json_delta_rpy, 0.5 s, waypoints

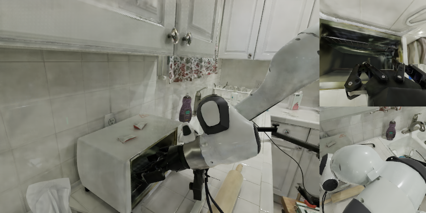R 675 89 125, 87 -3 -50, 0 100 -6, 82. Camera 484 503 471, 31 -90 -29, -94 -34 4

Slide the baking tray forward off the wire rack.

{"arm": {"position": {"x": 53.0, "y": 5.6, "z": -27.6}, "rotation": {"roll": 0.2, "pitch": -1.9, "yaw": 3.7}, "grip": 1.00}}
